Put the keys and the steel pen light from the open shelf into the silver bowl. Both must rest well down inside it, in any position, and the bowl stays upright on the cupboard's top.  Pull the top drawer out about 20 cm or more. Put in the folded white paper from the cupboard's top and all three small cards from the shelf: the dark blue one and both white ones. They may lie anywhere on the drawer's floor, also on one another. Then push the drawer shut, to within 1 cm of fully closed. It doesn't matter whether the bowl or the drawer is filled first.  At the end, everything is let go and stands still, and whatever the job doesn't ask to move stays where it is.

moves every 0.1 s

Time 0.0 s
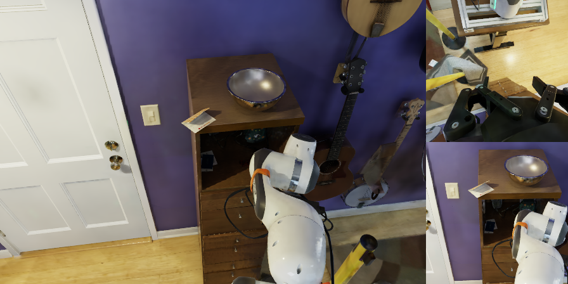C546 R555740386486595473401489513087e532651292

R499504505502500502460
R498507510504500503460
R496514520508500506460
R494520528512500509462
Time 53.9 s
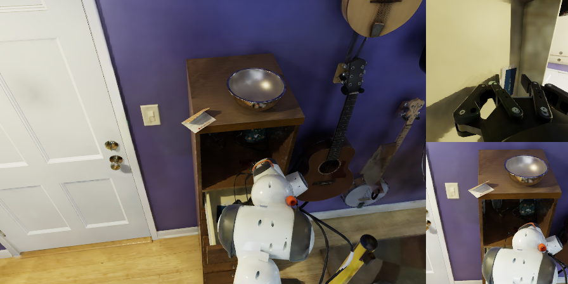C546 R522787424429570497430429495048e532663341

R511493490502502483500
R511491488503502482500
R512490487503502481500
R514487488504503480500
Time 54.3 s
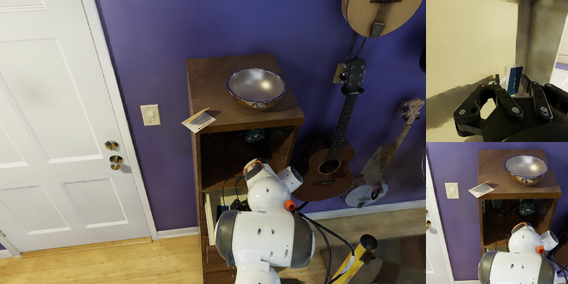C546 R525787424442582500419442494048e530660334

R515484489505504480500
R516470493509508480500
R516458497512510481500
R516445501515512482500
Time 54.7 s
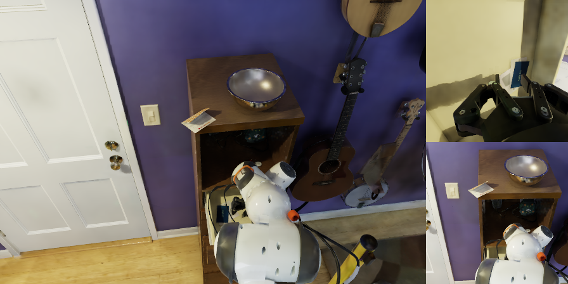C546 R530780426460591510408461496048e530655324

R515437502518513484500
R514437507519514485500
R513440511519514485500
R512449523519514485500
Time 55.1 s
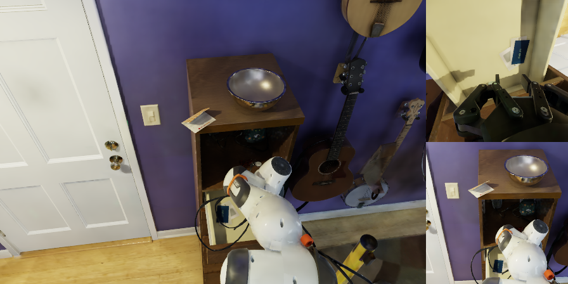C546 R534763433478593531403476504048e533652309

R513456534519514484500
R511471540516512486500
R510484543513510488500
R509493546510508490500
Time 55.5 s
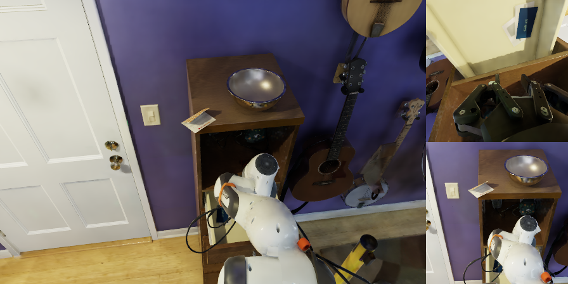C546 R536753444494588547402487512048e531652307

R509498538507506493500
R509501542506506493500
R508501546507506493500
R508500551507506492500
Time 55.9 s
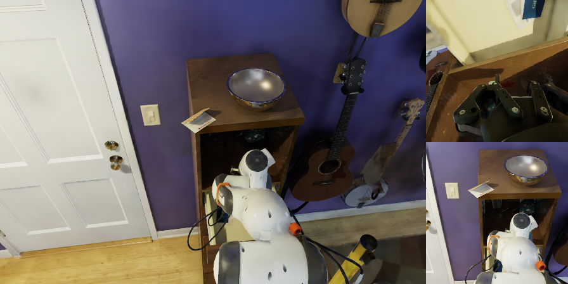C546 R537753455503585553402492517048e529653316

R506501542506504494500
R505501540506504495500
R505500537505503495500
R505499534505503495500
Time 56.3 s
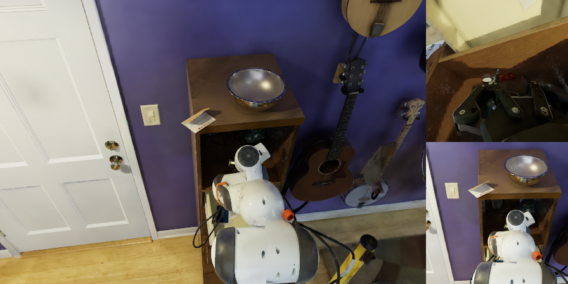C546 R538754465509582556402496521048e528656325

R506499531505503496500
R506499527505503496500
R505499519504502497500
R503498516503501497500
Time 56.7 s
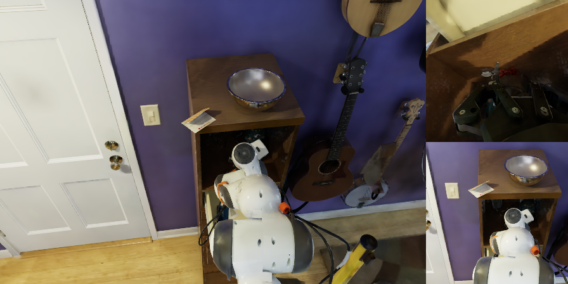C546 R539754472512580558403498524048e528658330

R502497514503500498500
R502496514503500498500
R502497514503501497500
R502498514503501497500
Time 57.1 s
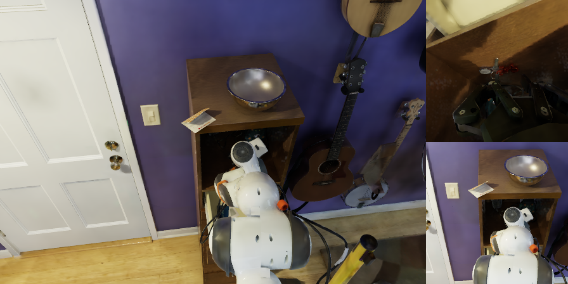C546 R539754475514579559403499525048e527659333

R502498513503501497500
R502498510
R502498507
R502498505
